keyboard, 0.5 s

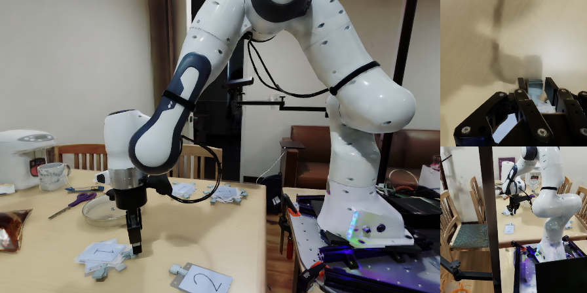R -214 387 509, 4 100 -5, 36 -6 -93, 33. Camera 417, 0 23 97, 100 -1 0

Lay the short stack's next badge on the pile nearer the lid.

-
